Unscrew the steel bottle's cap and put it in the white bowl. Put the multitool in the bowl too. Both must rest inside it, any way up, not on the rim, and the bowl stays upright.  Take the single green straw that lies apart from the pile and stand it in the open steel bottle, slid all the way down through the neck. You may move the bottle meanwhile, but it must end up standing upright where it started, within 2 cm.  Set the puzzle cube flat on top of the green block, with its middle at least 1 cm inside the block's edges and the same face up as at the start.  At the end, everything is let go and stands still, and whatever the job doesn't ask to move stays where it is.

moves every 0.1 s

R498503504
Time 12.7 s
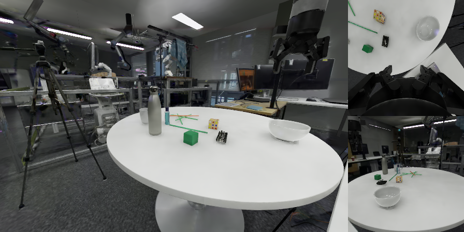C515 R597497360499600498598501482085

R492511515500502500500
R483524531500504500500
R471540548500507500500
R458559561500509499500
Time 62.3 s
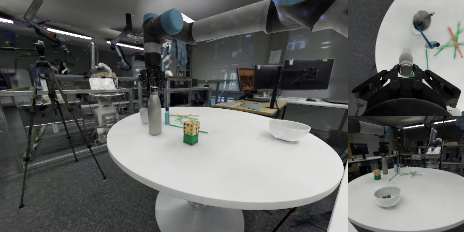C515 R474515409501600499568500574042

R500497500500500501460
R500497501501500501460
R500497501
R500498501
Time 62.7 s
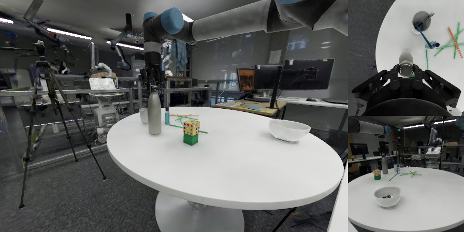C515 R474514409500600500568500574042

hold
hold
hold
hold
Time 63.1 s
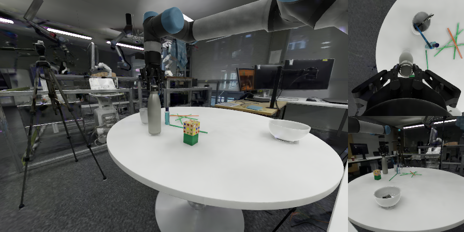C515 R474514409500600500567500574042

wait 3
R500501500499499499490
R500501500499498499490
R500502500500493500490
R500504500500489500490
R500505501500478500490
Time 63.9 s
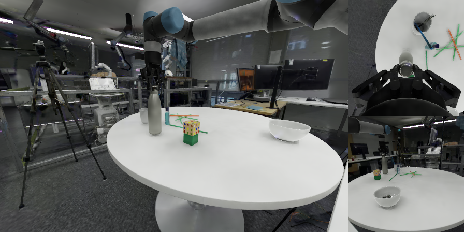C515 R474514409500600500564500577042

R500505500500469500490
R500504500500453500490
R500504500500440500490
R500504500500430500490
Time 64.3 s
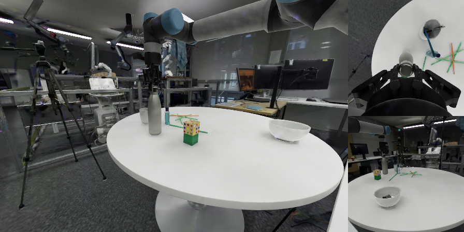C515 R474515409500600500533500594042

R500504500500423500490
R500504500500420500490
R500504500500418500490
R500504500500417500490
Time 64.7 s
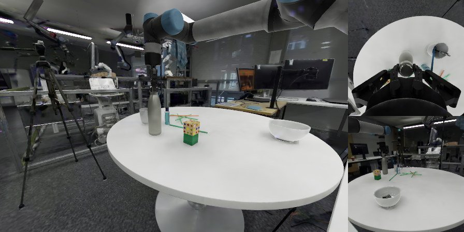C515 R474515410500600500469500595042

R500505500500417500490
R500505500500417500490
R501505500500417499490
R501506500500422499490
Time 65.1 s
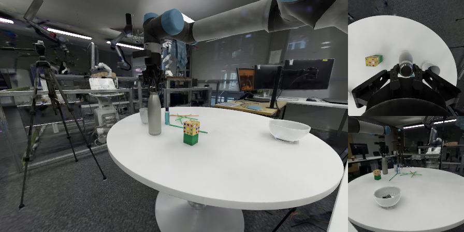C515 R474515410500600501415499553042

R501506500500428499490
R501506499499448499490
R501506499499466499490
R501506499499481499490
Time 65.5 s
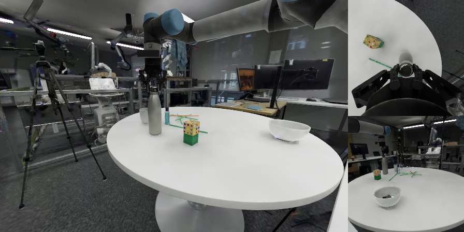C515 R474515410500600501400500507042

R500507499499491499490
R500500500500500500490
R500500500500500500490
hold
